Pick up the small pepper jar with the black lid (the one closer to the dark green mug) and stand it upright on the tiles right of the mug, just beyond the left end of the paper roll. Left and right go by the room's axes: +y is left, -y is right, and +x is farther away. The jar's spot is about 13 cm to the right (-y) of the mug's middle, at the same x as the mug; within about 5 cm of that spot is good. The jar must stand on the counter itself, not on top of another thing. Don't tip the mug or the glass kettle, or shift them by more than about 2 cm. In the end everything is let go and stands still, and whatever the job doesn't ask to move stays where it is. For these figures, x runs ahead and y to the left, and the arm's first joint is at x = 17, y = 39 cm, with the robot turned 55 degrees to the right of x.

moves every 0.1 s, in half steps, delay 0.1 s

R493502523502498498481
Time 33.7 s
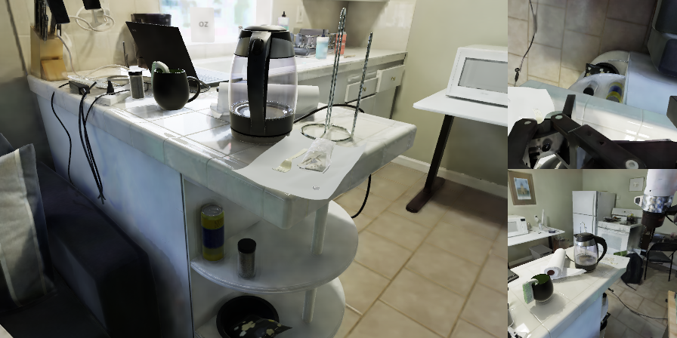C526 R437509385521597490420524555087e399451275

R488504546506498499481
R473506596513496499483
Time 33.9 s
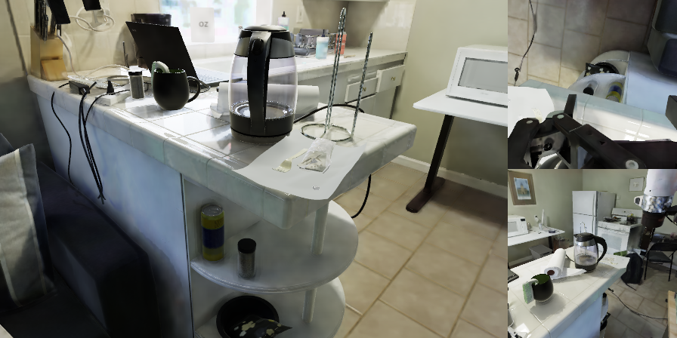C526 R436509386522597491420523555075e399451276

R459508639517496498493
R449510667521494498500
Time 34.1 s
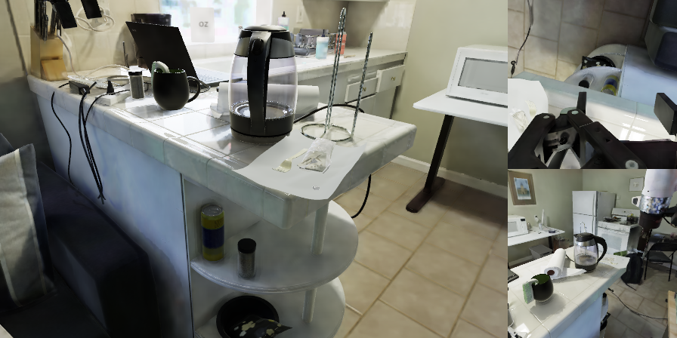C526 R434510394523597496419522554067e400450279

R446514681520494500500
R451514686520496500500
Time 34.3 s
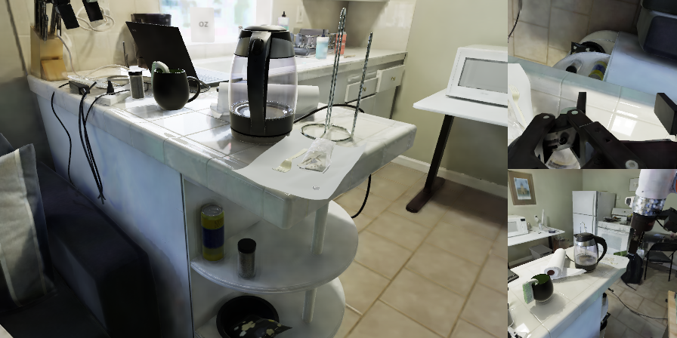C526 R429511406523597502417519553067e402448285

R455514687519496498500
R456514689521496496500
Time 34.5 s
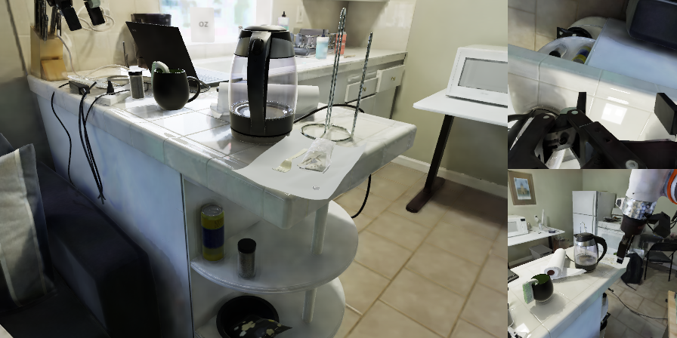C526 R425513419524597508417516553067e406446293

R454516691521496498500
R452518690521496498500
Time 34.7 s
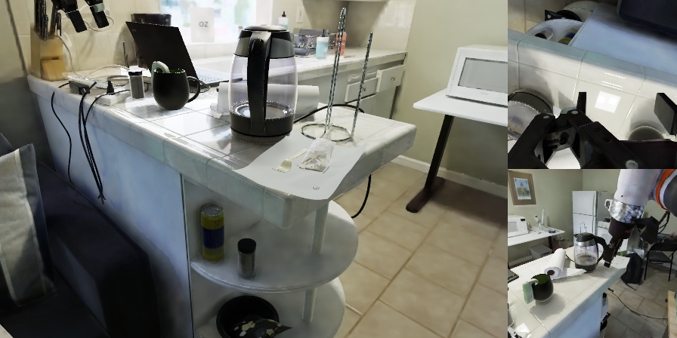C526 R422515431525596514416515552067e409446302

R450520690521494498500
R450524692522494501500
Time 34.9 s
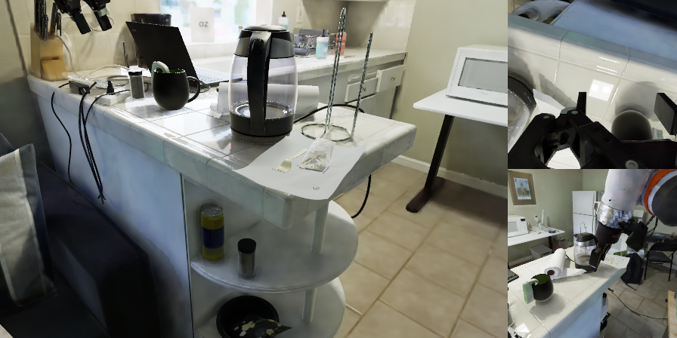C526 R418516444527594520415513551067e414446312

R447528693522494501500
R445532693522494503500
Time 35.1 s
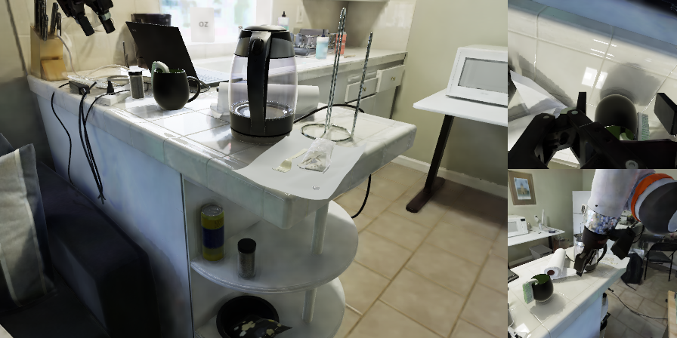C526 R415518456527593526414512549067e419449322

R443536694522494503500
R445540695524496503500
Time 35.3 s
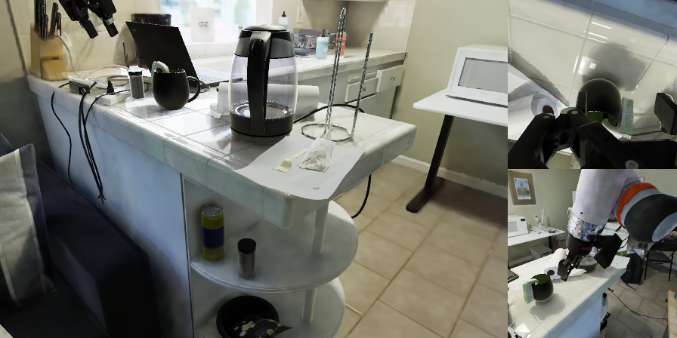C526 R411521469527591531413509548067e423453332

R447544695524496503500
R453552694524496501500
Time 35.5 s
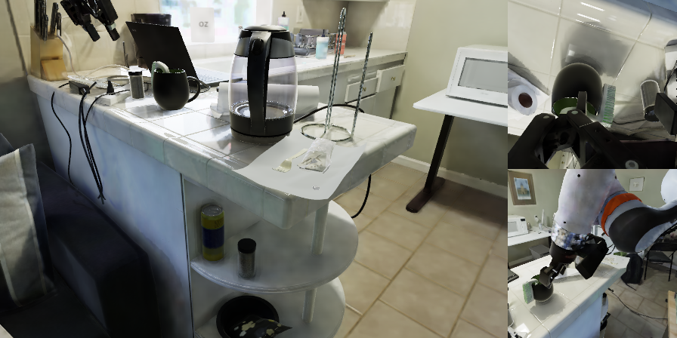C526 R407524481526589537412506547067e425458343

R458556693524494501500
R469558671522496501500
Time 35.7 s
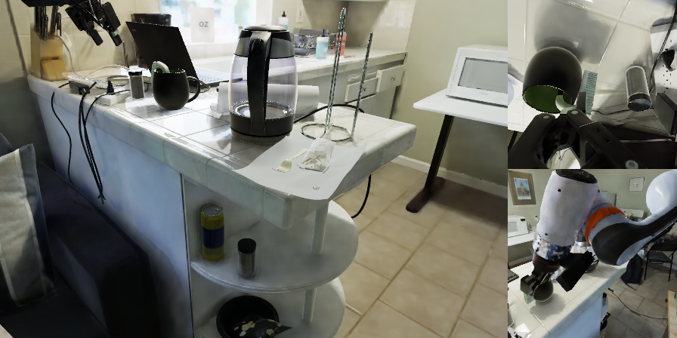C526 R403529494525587543411504545067e424466352

R479558651518496500500
R493546615516498500500
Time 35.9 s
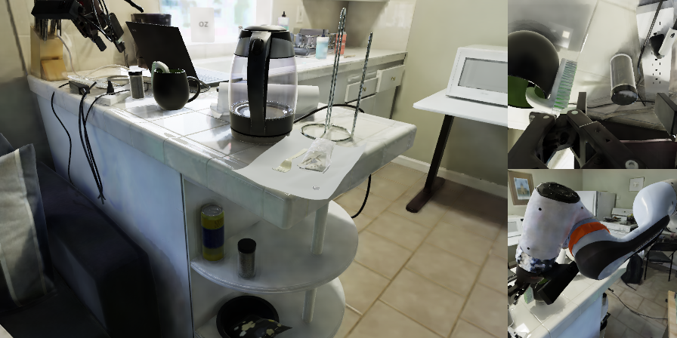C526 R401535504524585546410502543067e423474360

R501532588515500499500
R504512558511500498500
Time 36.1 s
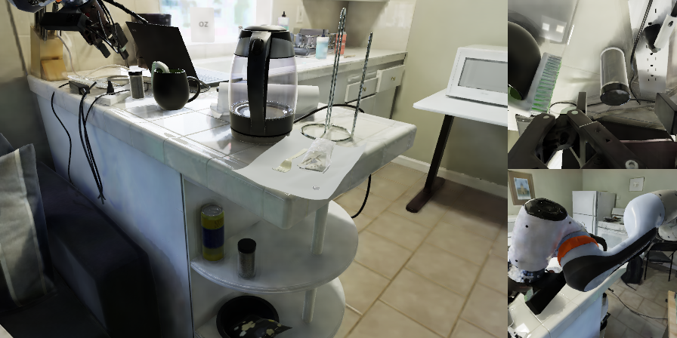C526 R401539510524584549410501543067e422479364

R502496537509502498500
R501486525507502497500
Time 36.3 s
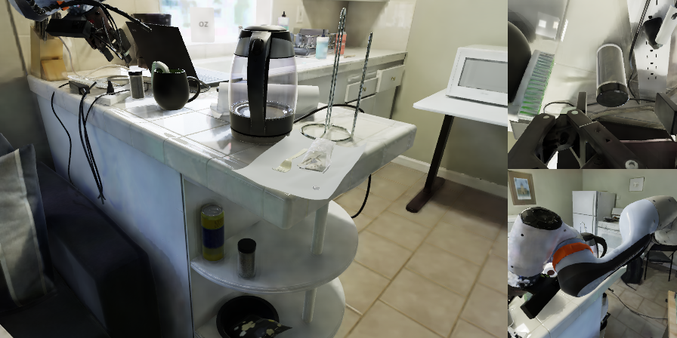C526 R401541512523584549410500543067e422482366

R500484518505500497500
R501486515505500497500
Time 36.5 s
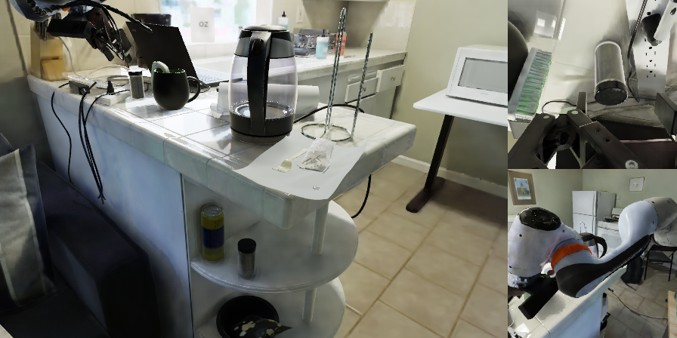C526 R401540513523583550410499543067e422483367

R503490513
R502494511
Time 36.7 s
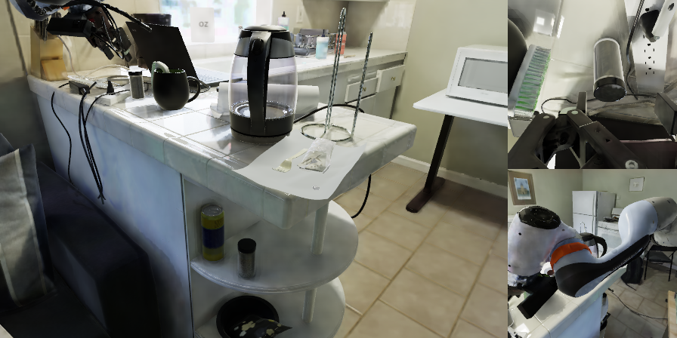C526 R401539514524583551410499543067e421483367

R502498509
R501500506
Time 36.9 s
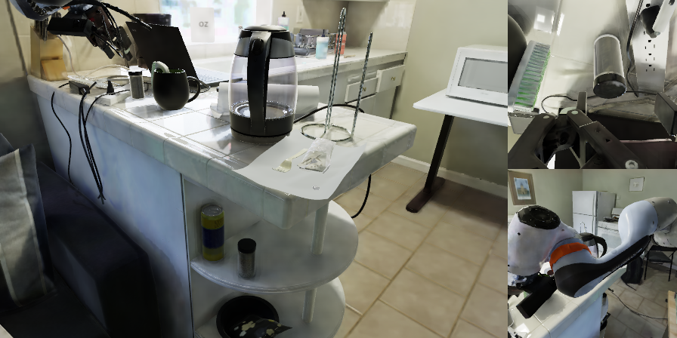C526 R401539514524582551410500543067e421483367

hold
hold
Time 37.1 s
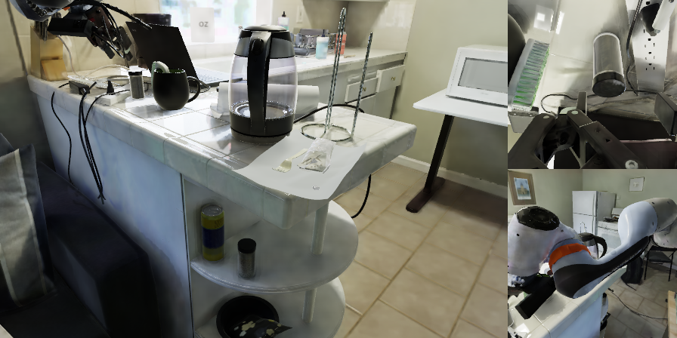C526 R401539515524582552410500543067e421484367

hold
hold
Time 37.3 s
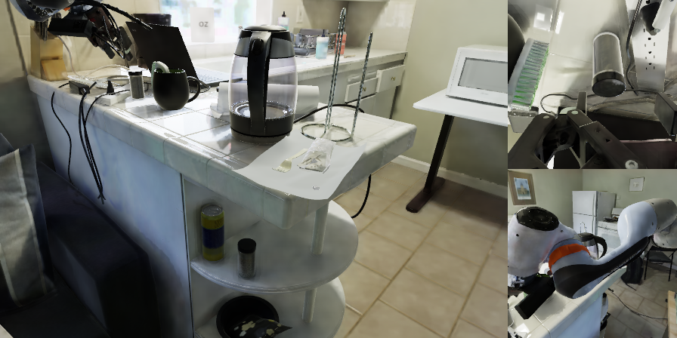C526 R401539515524582552410500543067e421484367

hold
R510524510
R519548525
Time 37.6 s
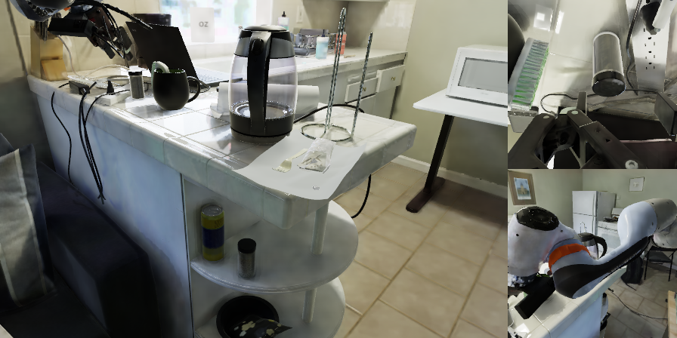C526 R402539515525582552410500543067e421484368

R523562534
R517554532
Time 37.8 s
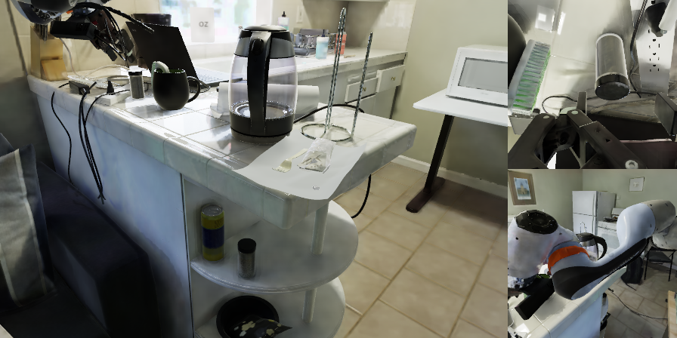C526 R404543517525582551410500544067e421487369

R513548534
R510536531
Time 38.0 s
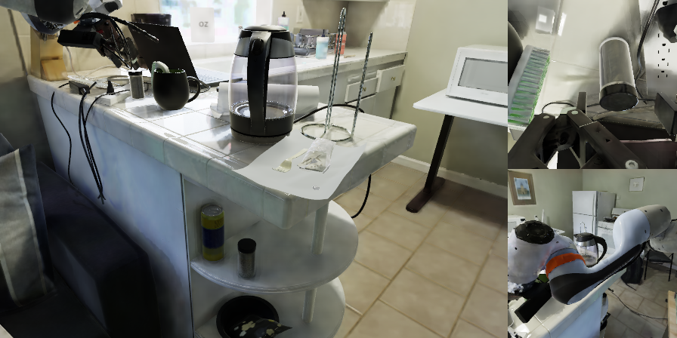C526 R405548519525582551410500544067e421490371

R508528528
R507524526
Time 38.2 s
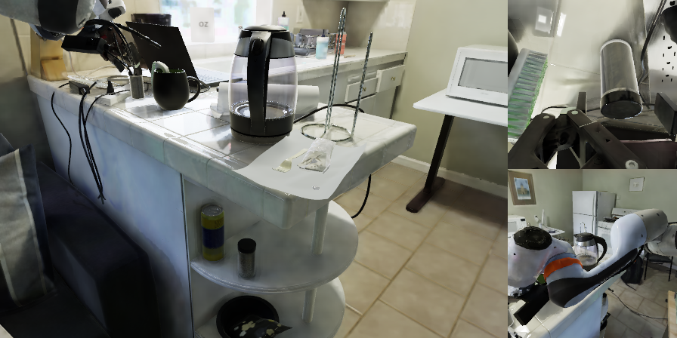C526 R406551520525582551410500544067e421493372

R505520524
R505518522
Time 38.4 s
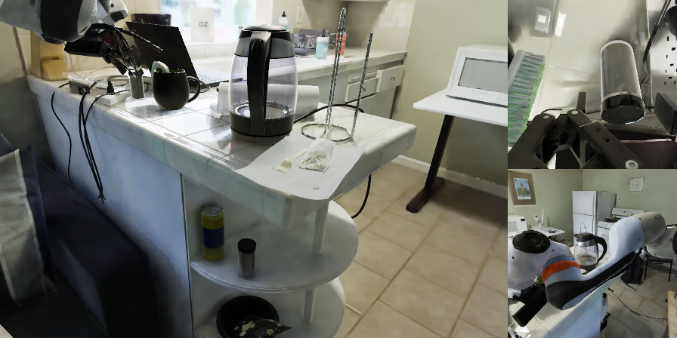C526 R406553521525582551410500544067e420495373

R504516519
R504514519
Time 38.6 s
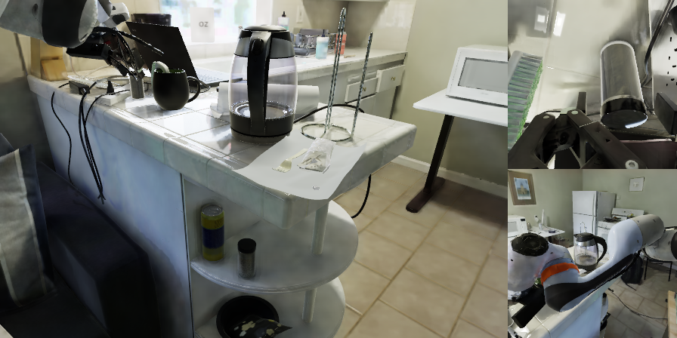C526 R407554522525582551410500544067e420497374

R504514517
R504512517
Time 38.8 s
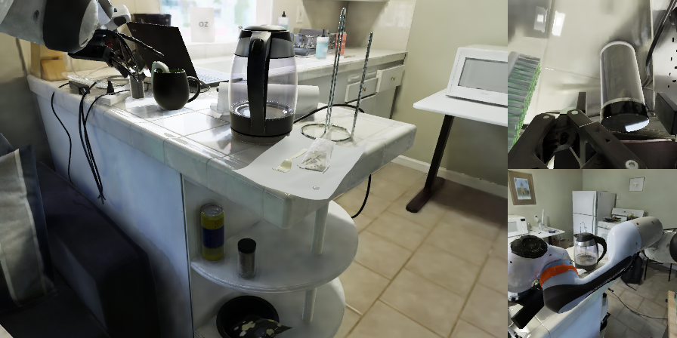C526 R407555523525582551410500544067e420498374

R503508513
R502504511
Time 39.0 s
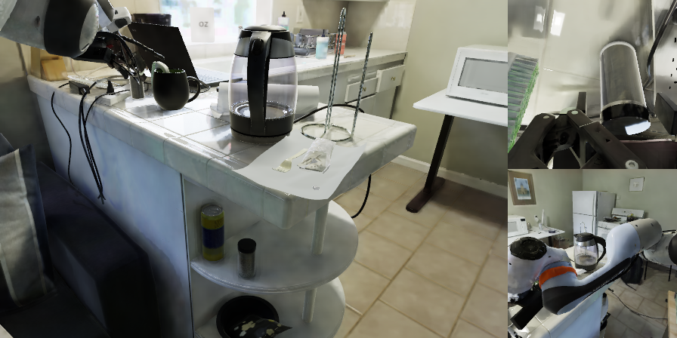C526 R407556524525582551410500544067e419500375

R503500507
R501498506
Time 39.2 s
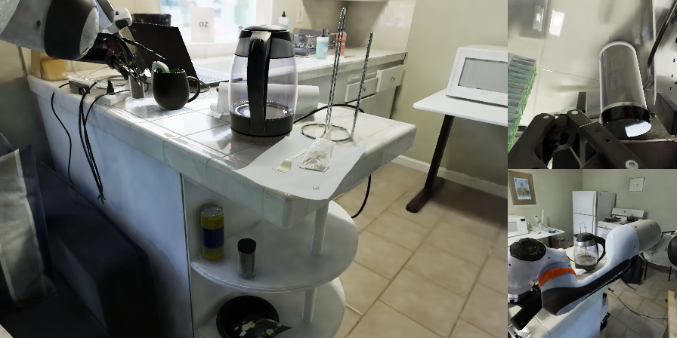C526 R407557524525582551410500544067e419500375

R501498504
R501498504
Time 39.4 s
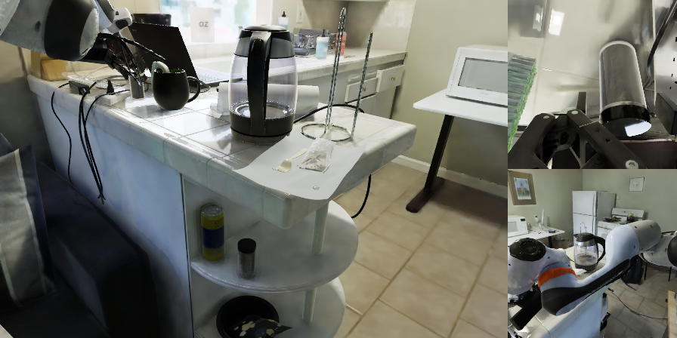C526 R407556524525582551410500544067e419501375

hold
hold
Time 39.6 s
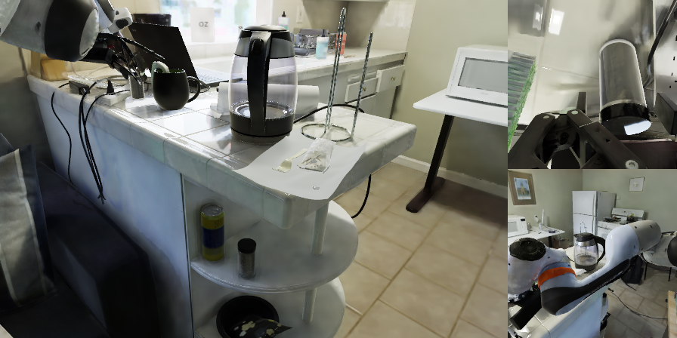C526 R407556525525582551410500543067e419501375

hold
hold
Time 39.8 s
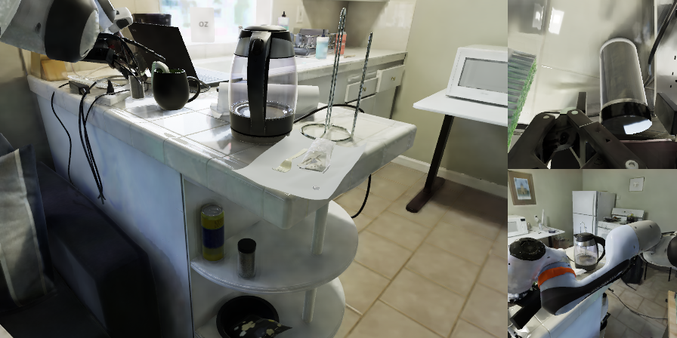C526 R408556525525582552410500543067e419501375

hold
hold
R500500498500500500460
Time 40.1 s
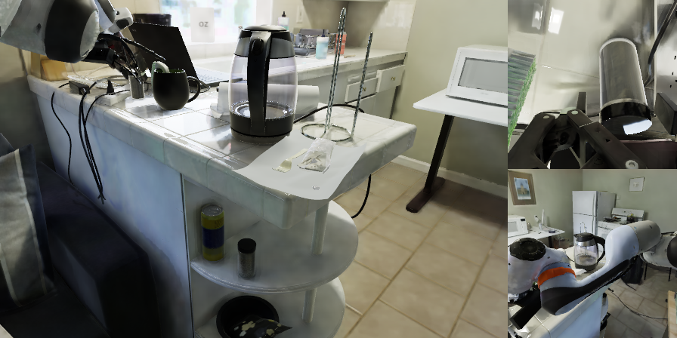C526 R408556525525582552410500543067e419501375

R500500498500502500460
R500500498500502500460
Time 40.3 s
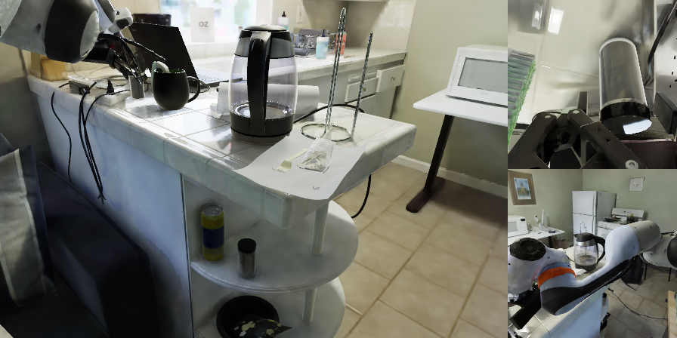C526 R408556525525582552410500543056e419501375

R498500498500502500460
R498500498500502500460
